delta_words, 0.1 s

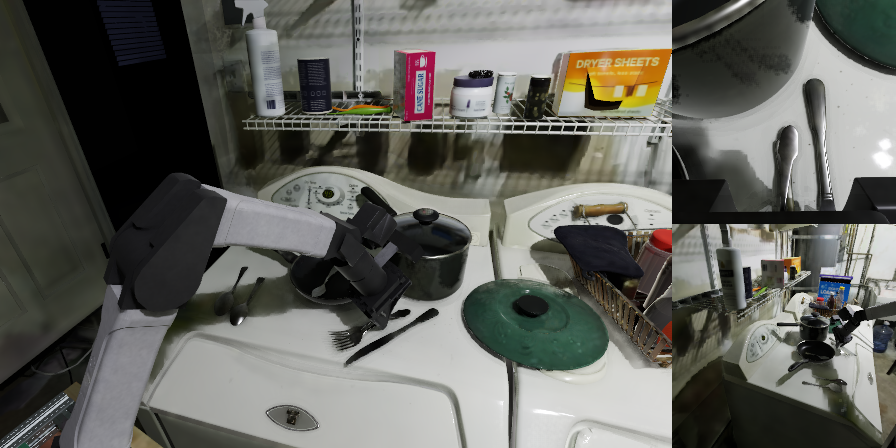R 57 520 516, 47 84 26, 50 -1 -87, 28. Camera 542, -2 50 86, 100 5 0

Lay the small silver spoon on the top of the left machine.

R left 1 up 9 away 2 tipaway 1 ccw 1 open 1
